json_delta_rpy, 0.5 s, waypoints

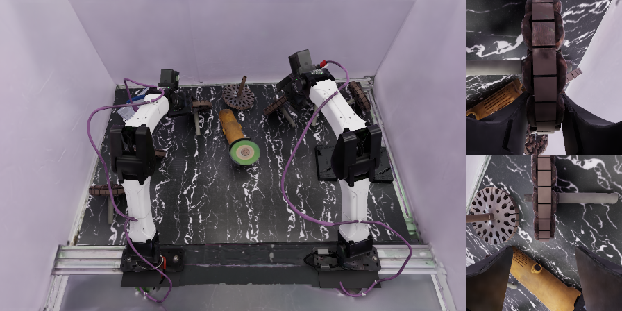R 529 -151 161, 59 -1 -80, -65 -59 -47, 66. L 557 198 98, 53 -12 -84, 84 12 52, 30. Camera -175 19 951, 51 3 -86, 0 -100 -3

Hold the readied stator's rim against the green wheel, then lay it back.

{"right": {"position": {"x": 0.4, "y": -2.0, "z": -2.3}, "rotation": {"roll": -0.2, "pitch": 0.0, "yaw": -0.2}, "grip": 0.76}, "left": {"position": {"x": -21.5, "y": 7.2, "z": -22.7}, "rotation": {"roll": 1.7, "pitch": 4.5, "yaw": 0.3}, "grip": 0.83}}
